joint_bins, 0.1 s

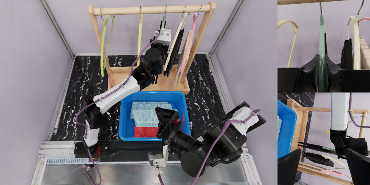R joints 121 73 102 -72 61 -44, 23 -47 438, 56 76 -32, 29 19 94, 87. L joints -56 113 116 13 -43 13, 413 -83 467, 96 -19 22, -19 -98 -3, 11. Camera -165 22 957, 50 0 -87, -1 -100 -1

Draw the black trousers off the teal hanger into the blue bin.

128 128 128 128 128 128 255 128 128 128 128 128 128 0
